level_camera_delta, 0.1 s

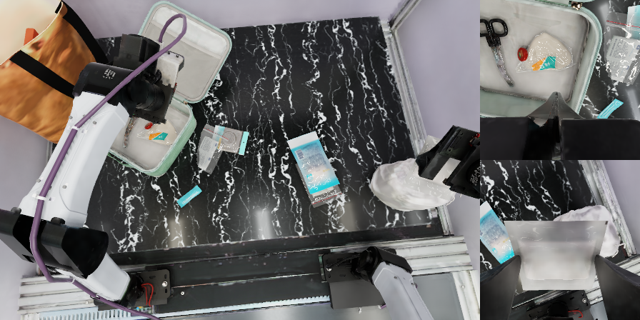R 399 497 105, 21 75 63, 95 0 -31, 85. L -204 612 257, 3 94 33, 93 10 -36, 0. Camera 768, 0 97 23, 100 0 0

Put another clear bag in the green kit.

R500500500500500500494 L534509483493501500500
